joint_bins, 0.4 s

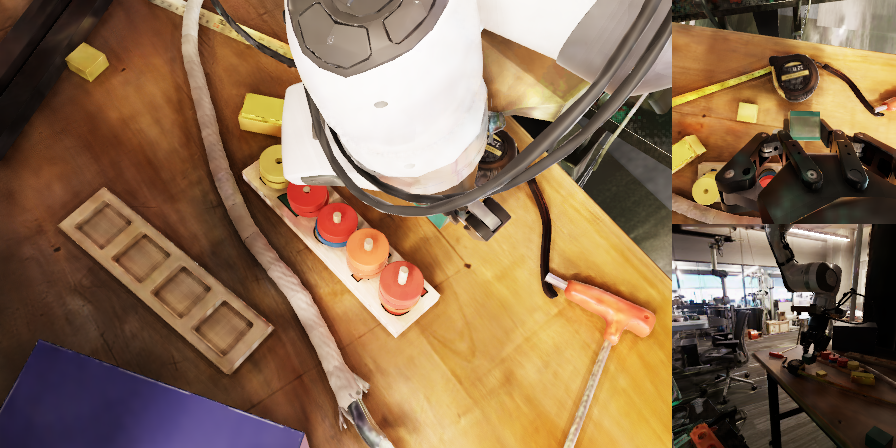R joints 5 22 4 -114 3 115 12, 503 88 37, -37 2 -93, 10 99 -2, 37. Camera 780 204 537, -34 -30 -89, -67 75 1

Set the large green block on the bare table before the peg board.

128 131 128 127 128 131 128 0
